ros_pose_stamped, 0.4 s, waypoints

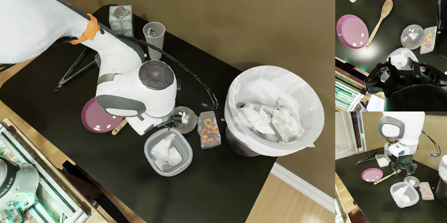R 443 -248 169, 6 7 -100, 60 -80 -2, 62. Camera 240 -453 852, 35 29 -89, 64 -77 0
pose: {position: {x: 0.4428, y: -0.2483, z: 0.1686}, orientation: {x: -0.948, y: -0.316, z: -0.039, w: 0.025}}
gripper: {position: 0.0623}

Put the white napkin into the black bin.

pose: {position: {x: 0.4246, y: -0.3058, z: 0.1282}, orientation: {x: -0.966, y: -0.259, z: 0.000, w: -0.001}}
gripper: {position: 0.0620}
